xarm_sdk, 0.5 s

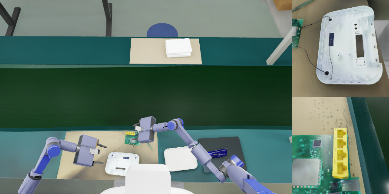R 464 95 62, 6 77 -63, 100 -8 0, 82. L 297 252 167, -5 -74 -67, -100 7 0, 82. Camera 44 -2 1351, 46 2 -89, 2 -100 -1
right.set_servo_cartesian([464.0, 94.8, 61.7, -179.7, -50.6, 85.0])
right.set_gripper_position(850)
left.set_servo_cartesian([297.2, 252.0, 166.8, -179.8, -47.9, -94.3])
left.set_gripper_position(850)

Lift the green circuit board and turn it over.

right.set_servo_cartesian([464.2, 103.4, 52.7, -179.4, -50.7, 84.6])
right.set_gripper_position(796)
left.set_servo_cartesian([297.1, 251.9, 166.7, -179.9, -47.9, -94.3])
